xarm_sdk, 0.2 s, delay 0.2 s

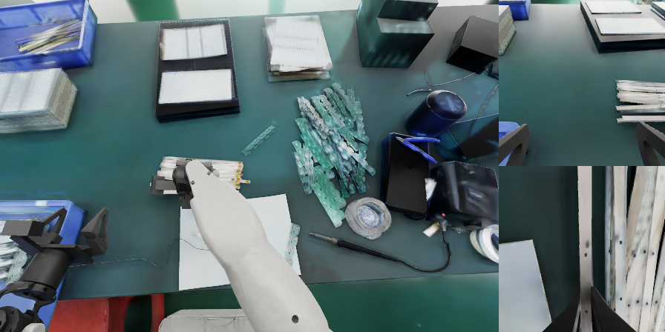R 537 22 22, 19 18 -96, 98 0 20, 8. L 451 234 134, 94 -3 -35, -3 -100 3, 89. Camera 333 -113 624, 42 0 -91, 0 -100 0
right.set_servo_cartesian([537.2, 21.5, 21.7, 168.6, -10.1, 91.9])
right.set_gripper_position(80)
left.set_servo_cartesian([450.7, 234.1, 133.8, 174.8, -69.5, 3.5])
left.set_gripper_position(842)

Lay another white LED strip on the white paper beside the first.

right.set_servo_cartesian([510.3, 4.6, 70.3, 167.9, -10.2, 87.1])
right.set_gripper_position(38)
left.set_servo_cartesian([450.7, 236.1, 132.1, 174.8, -69.5, 3.5])
